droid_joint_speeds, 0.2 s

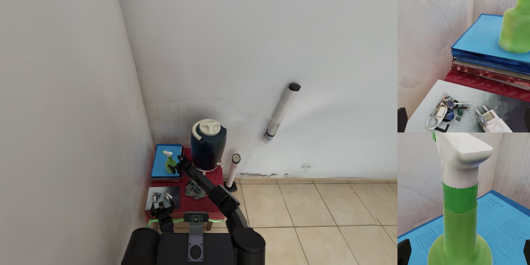R joints -45 0 51 -67 -34 6 19, 572 162 218, 60 77 -20, 79 -61 2, 99. L joints -20 -8 -25 121 -11 47 -25, 311 223 150, 90 37 -22, 38 -93 1, 99. Camera -96 12 1228, 69 -2 -72, 0 -100 3

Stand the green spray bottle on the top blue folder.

[0.09, 0.16, -0.05, -0.34, -0.04, -0.06, 0.17, 0.00, 0.00, 0.00, 0.00, 0.00, 0.00, 0.00, 0.00, 0.00]
